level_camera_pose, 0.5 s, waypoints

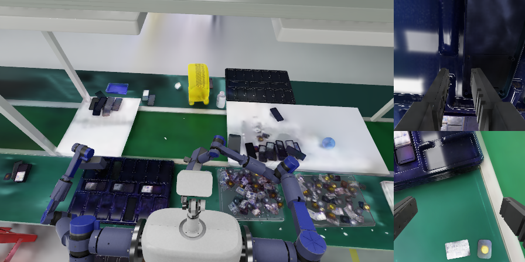R -43 1126 523, -48 86 17, 34 0 94, 73. L -609 1242 546, 0 100 1, 100 0 2, 18. Camera 1308, 1 83 56, 100 -1 0
R489782381452586517534500594073 L348811386500600501600500502018

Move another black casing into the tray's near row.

R489782380452586517534500594074 L348814387500600501600500502018
